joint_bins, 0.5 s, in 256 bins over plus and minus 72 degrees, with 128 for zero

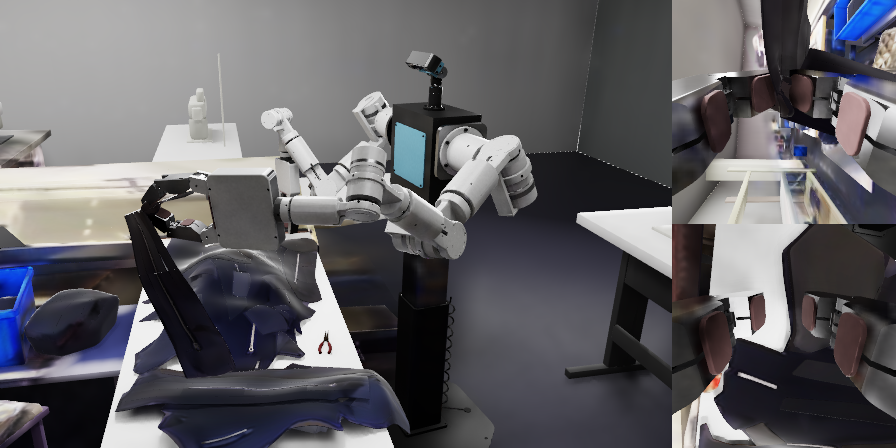R joints 146 -99 -63 -99 139 -144 -50, 363 -456 51, 0 8 -100, -7 99 8, 50. L joints -153 -63 86 -58 -77 66 134, 913 487 503, 80 -59 -7, -9 -1 -100, 14. Camera 943 1677 879, -32 -88 -34, -94 34 0

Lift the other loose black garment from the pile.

125 127 132 123 123 127 113 126 128 128 128 128 127 127 128 35
